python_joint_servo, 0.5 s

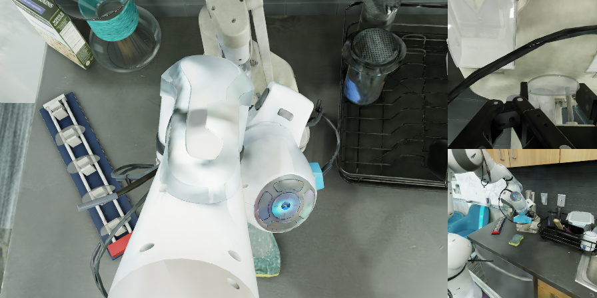R joints 13 18 -3 -121 107 174 -112, 656 50 98, 64 19 -74, -28 96 1, 57. Camera 323 -10 888, 31 11 -95, 3 -99 -10
arm.servo_j([0.223, 0.311, -0.057, -2.113, 1.866, 3.043, -1.952])
arm.gripper.move(0.057)

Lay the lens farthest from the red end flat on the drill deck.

arm.servo_j([0.224, 0.343, -0.064, -2.082, 1.877, 3.042, -1.969])
arm.gripper.move(0.017)
